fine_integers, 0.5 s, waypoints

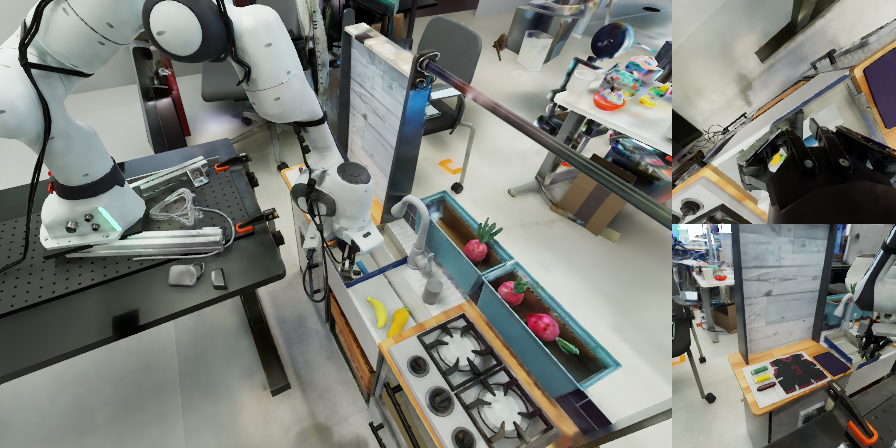R 516 -244 10, -1 0 -100, 52 85 0, 30. Camera 272 -754 811, 25 63 -74, 93 -38 0
51586,-24367,959,-8535,-30156,2,2980

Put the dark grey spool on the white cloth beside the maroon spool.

51721,-24428,851,-8566,-30177,-28,2966
